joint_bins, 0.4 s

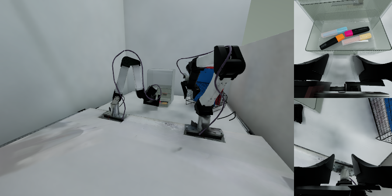R joints 22 58 47 -51 1 1, 194 -210 153, 42 19 -89, 42 -91 0, 59. L joints -52 108 25 48 -52 -25, 285 96 29, 93 1 -36, -1 -100 -6, 88. Camera -700 -224 399, 89 34 -29, 36 -93 0

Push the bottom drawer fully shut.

128 128 128 128 128 128 169 150 144 148 137 147 145 248
